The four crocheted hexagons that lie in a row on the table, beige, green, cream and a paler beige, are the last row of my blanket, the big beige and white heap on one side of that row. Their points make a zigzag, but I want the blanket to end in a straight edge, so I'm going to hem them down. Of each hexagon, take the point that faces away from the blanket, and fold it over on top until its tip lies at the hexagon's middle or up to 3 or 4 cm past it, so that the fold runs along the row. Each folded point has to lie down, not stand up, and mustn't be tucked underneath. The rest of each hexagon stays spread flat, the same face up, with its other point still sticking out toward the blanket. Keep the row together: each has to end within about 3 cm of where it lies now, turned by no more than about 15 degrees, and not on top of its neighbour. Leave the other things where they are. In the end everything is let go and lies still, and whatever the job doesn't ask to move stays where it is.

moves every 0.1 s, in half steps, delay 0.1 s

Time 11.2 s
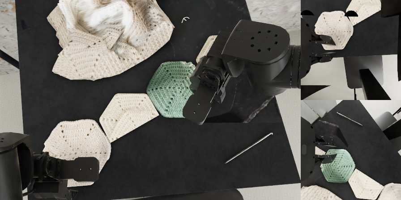C574 R523711310502600499413503549032e596611279 L434712252501600494500494400031e371605231

R502520496 L494520498
R502520496 L494518498
R502518496 L494512498
R504510494498500498468 L494504498500500502469e502494506
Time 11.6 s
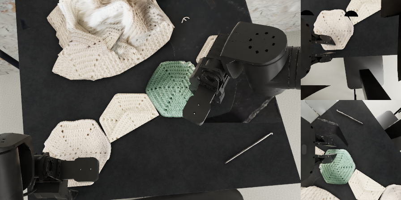C574 R522713311502600499413502548032e596611279 L434713252501600494500494400031e371606231

R506504492498500498468 L494498500500500502469e502492504
R510504491496500496477 L494500494496500502477
R510506491498500498492 L493502490496498502491
R508506492498500498492 L492502494498498502492
